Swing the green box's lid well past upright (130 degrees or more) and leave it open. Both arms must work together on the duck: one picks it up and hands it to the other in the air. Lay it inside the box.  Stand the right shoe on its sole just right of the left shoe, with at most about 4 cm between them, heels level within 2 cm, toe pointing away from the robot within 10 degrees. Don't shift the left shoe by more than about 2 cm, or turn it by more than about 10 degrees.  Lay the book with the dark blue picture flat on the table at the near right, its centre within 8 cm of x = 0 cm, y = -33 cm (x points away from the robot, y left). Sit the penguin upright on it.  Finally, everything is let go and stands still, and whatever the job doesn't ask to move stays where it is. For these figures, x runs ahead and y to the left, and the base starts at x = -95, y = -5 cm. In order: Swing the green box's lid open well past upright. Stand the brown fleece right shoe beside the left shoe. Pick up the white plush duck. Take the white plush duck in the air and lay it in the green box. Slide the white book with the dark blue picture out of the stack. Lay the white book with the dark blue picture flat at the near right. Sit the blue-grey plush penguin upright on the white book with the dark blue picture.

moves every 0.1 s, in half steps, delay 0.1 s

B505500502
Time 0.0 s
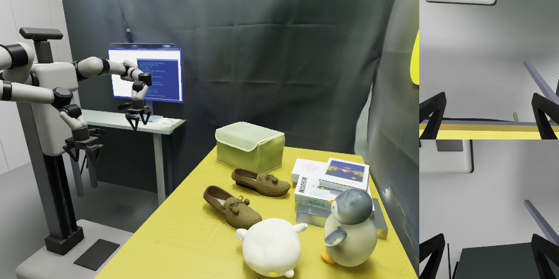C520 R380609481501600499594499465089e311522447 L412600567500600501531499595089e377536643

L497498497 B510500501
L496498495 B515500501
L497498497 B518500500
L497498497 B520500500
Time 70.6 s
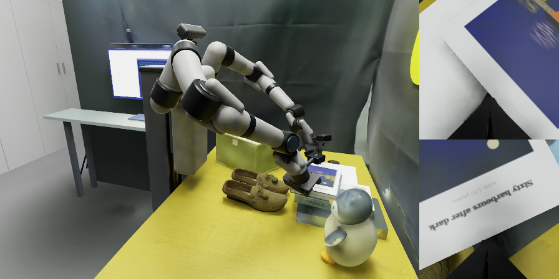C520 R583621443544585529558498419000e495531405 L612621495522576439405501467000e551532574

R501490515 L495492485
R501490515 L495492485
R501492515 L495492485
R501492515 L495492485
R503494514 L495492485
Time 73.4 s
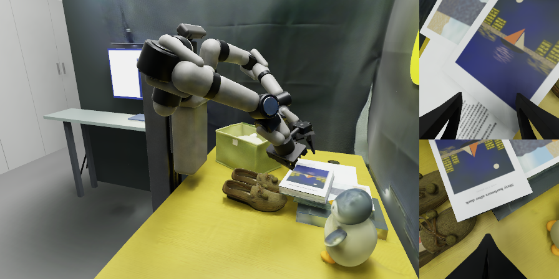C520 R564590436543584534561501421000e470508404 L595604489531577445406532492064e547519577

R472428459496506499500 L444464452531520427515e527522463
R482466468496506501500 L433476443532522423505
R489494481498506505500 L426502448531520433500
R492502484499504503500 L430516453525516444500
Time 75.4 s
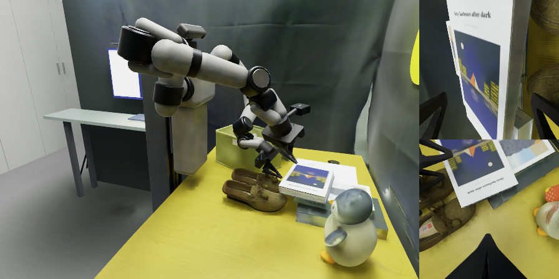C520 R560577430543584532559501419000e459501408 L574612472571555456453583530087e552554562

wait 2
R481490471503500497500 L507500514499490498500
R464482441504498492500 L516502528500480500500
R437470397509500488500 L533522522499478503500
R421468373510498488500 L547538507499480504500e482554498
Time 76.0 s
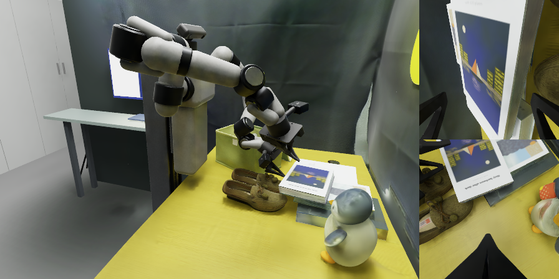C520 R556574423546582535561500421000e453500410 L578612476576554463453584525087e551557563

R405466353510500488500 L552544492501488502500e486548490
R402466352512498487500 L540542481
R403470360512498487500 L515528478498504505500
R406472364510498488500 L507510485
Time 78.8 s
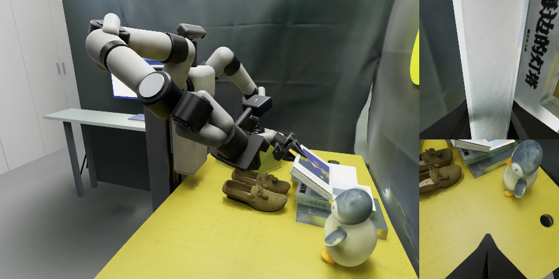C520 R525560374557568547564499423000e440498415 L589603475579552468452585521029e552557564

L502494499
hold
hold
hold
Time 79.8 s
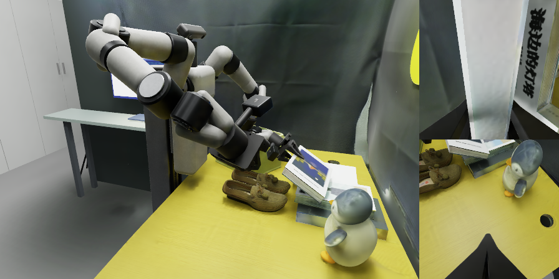C520 R525560374557568547564499423000e440498415 L582602468575551457457586527029e553554562

L409496401503550501490
L408496403502552499490
L405498402502552499490
L403504403503556501490
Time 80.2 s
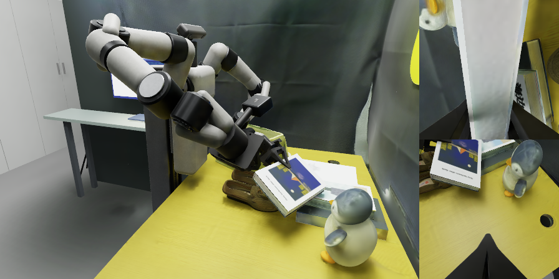C520 R525560374557568547564499423000e440498415 L564602449555552435469585541029e556549553

L402510405503560501490
L402518410503568501490e505494462
L402526412505572502490e503502456
L407530412505570502490
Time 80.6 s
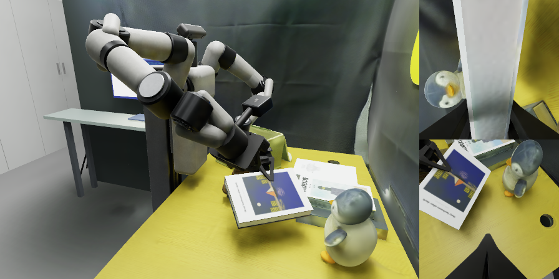C520 R525560374557568547564499423000e440498415 L544604430521553418490585552029e558546544

L406526410503570501490
L404520411503570501490
L406518415503566503490
L422528430501552504490
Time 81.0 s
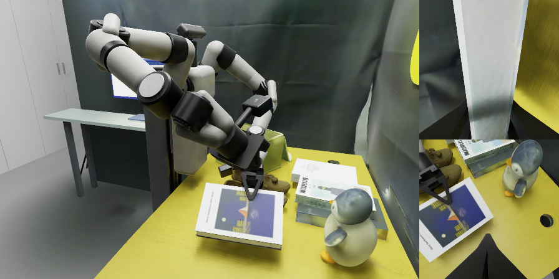C520 R525560374557568547564499423000e440498415 L528610414480555419517583553029e558548531

L433538443502540506490
L454556472503522508540
L474562488501508508540e475554477
L489564504500500506540e479554495
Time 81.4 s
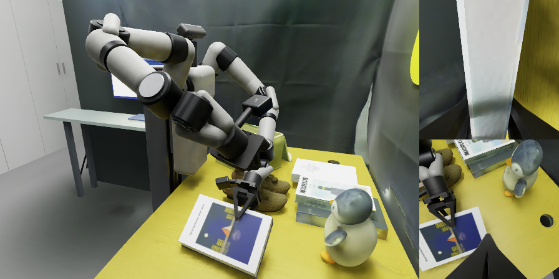C520 R525560374557568547564499423000e440498415 L519618405461555426530583547043e554553517

L491572516505500507526
L495558523510500503511
L495540523513500500505
L503524533518500496500
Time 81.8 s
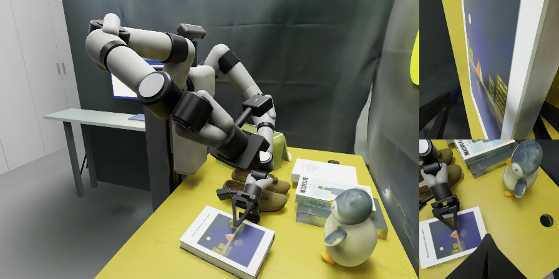C520 R525560374557568547564499423000e440498415 L520629407461556427529583548079e551559516

L514520546523500494500
L514514540519498495500
L516518533516498496500
L505516519510498499500
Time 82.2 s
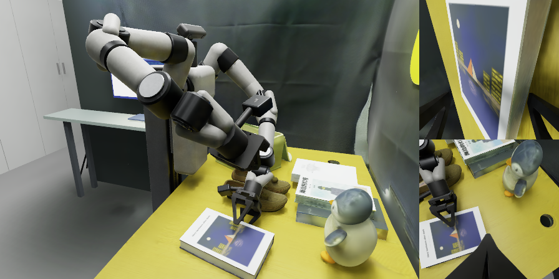C520 R525560374557568547564499423000e440498415 L522630412463565433534576555080e553555518

L500512511509498501500
L495512508507498502500
L497516510507496502500
L497514510505498502500
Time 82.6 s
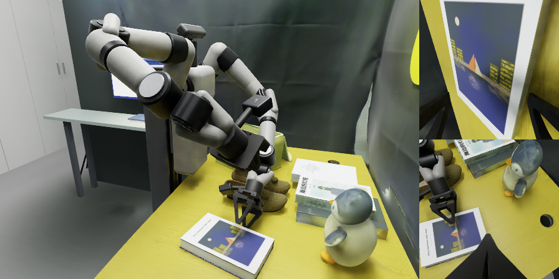C520 R525560374557568547564499423000e440498415 L523630414464566434535575556080e554554519

L497516510508498504500
L498512507
L498510507
L495506504
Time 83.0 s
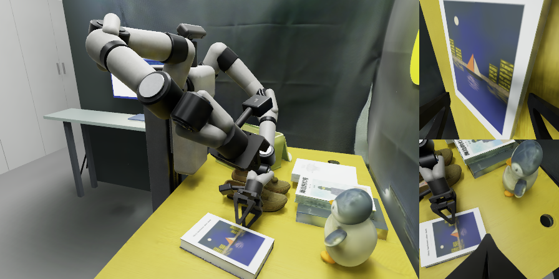C520 R525560374557568547564499423000e440498415 L523631414464567435534574558080e554554519

L495504504
hold
hold
hold
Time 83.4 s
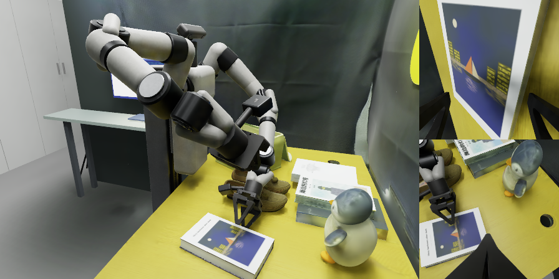C520 R525560374557568547564499423000e440498414 L523631414464567435533574558080e554554520

R513514502502502499540 L501486502
R527530503503504497540 L503472503
R558562502504508492540 L511436519
R573590503507512491531 L524414538
R586610507509514490518 L546406564
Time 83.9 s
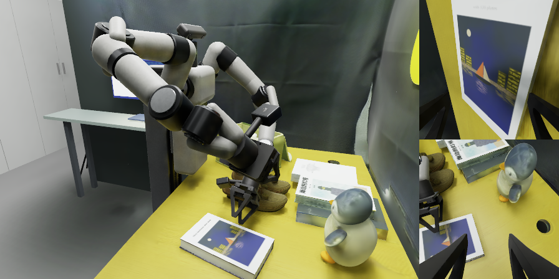C520 R533567374562564546562498421047e445501411 L520624417461567436533575558080e556549523

R589612510509514490508 L558414583498496494500
R590610508509514488500 L562418601499496496500e514422614
R590610508509514488500 L557414605e500422617
R588608509509514488500 L557412605
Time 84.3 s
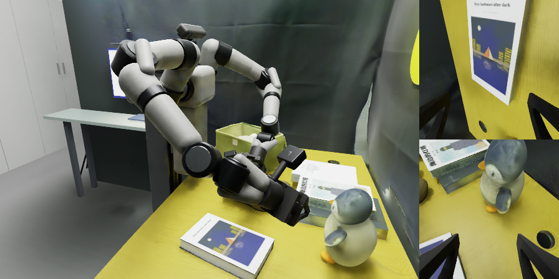C520 R550589375570556544553498416059e459512403 L528606434462566436533575557080e559534541

R589600510509514488500 L558412607
R567576508507510491500 L545432577
R545554507506508494500 L533452550
R523522498501506497500 L514474521
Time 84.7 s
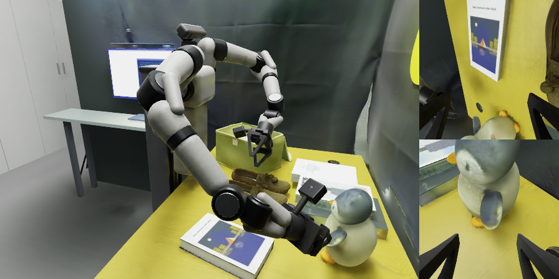C520 R565606378577549542548500412059e471527399 L537593453464568436533574559080e556520559

R507504491 L501484504e497500514
R501498491 L503492497e500506506
R500496489 L501494497
R500496489
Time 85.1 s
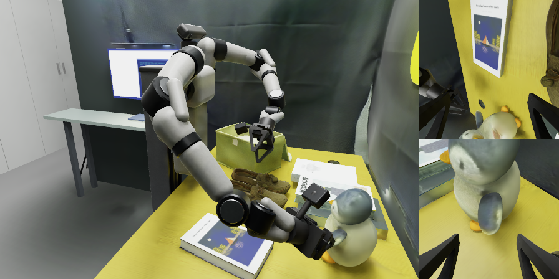C520 R567608378578548541547500412059e473530399 L538590453464567435533575558080e555518561

R500498494
R501498496
R499498496
hold
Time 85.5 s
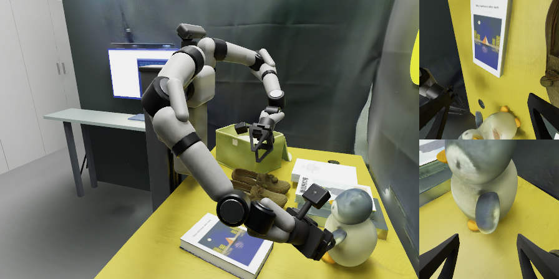C520 R567608378578548540546500411059e473530399 L538590454464567435533575558080e554518561

hold
hold
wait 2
R516510509
R531520516500502500500
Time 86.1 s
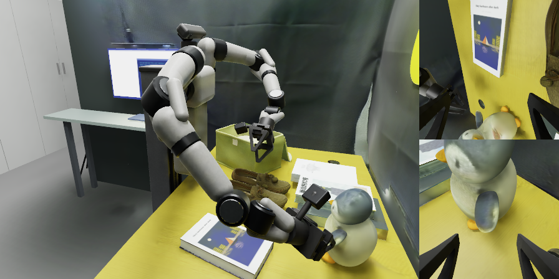C520 R567608377578548539545500411059e474530399 L538590454464567435533575558080e554518561

R555536535
R571548549
R560544544
R543536536
